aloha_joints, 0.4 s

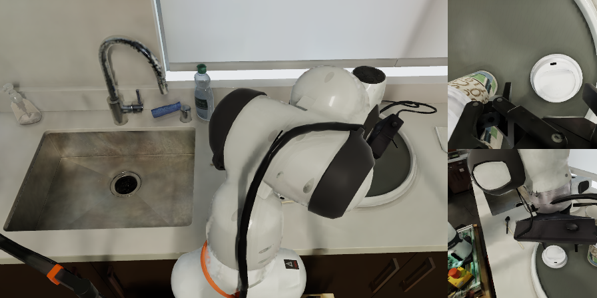R joints 1 -3 -41 -137 -5 145 -84, 409 -351 111, 12 -14 -98, -72 67 -18, 88. Camera -241 36 913, 65 -2 -76, -4 -100 0
[0.015, -0.054, -0.720, -2.384, -0.095, 2.537, -1.466, 1.00]

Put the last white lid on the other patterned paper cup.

[0.018, -0.102, -0.721, -2.490, -0.106, 2.635, -1.528, 1.00]
